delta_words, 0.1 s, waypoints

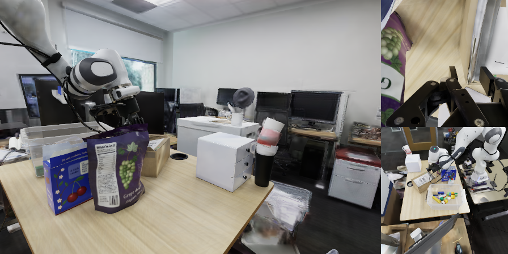R -174 211 665, 37 93 -7, 11 3 99, 37. Camera 351, 1 21 98, 100 -4 0

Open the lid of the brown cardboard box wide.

R right 24 up 3 away 5 tipaway 2 tipright 1 close 1
